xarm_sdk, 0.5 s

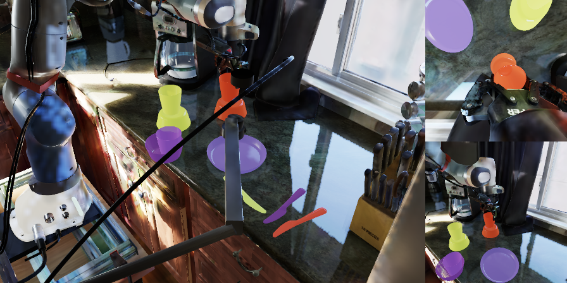R 625 8 125, 1 -2 -100, 1 100 -2, 77. Camera -147 -859 746, 50 62 -60, 78 -62 0
arm.set_servo_cartesian([624.8, 7.7, 124.6, -179.0, 0.3, 179.5])
arm.set_gripper_position(745)

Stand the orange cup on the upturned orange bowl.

arm.set_servo_cartesian([629.8, 9.7, 122.6, -179.9, -0.4, 179.7])
arm.set_gripper_position(355)
